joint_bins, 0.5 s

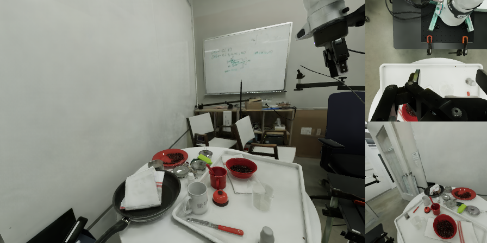R joints -7 -37 -14 -133 -9 79 -17, 248 -134 512, -27 8 -96, 1 100 8, 82. Camera 396 562 527, 55 -80 -25, -83 -55 -7

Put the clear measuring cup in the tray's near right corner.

128 136 135 106 137 166 155 219
